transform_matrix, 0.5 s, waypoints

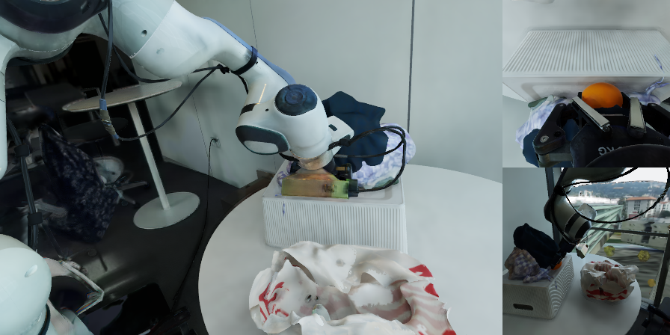R 654 131 178, 45 35 -82, -61 79 0, 76. Camera 192 -399 571, 40 82 -40, 85 -50 -17
matrix: -0.651 -0.608 0.454 0.654 -0.500 0.794 0.346 0.131 -0.571 -0.002 -0.821 0.178; gripper: 0.076

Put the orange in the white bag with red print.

matrix: -0.752 -0.640 0.158 0.516 -0.591 0.761 0.268 0.016 -0.292 0.108 -0.950 0.217; gripper: 0.036
